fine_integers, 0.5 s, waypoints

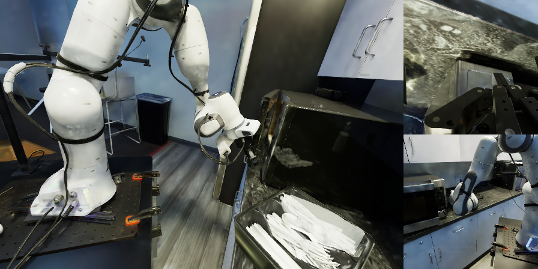R 624 -23 73, 60 -15 -79, 23 97 -1, 0. Camera 190 -509 431, 31 87 -39, 95 -28 12
62386,-2266,7273,2866,24605,-1122,0

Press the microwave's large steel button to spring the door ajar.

55405,-2288,10829,3105,26295,-796,4486
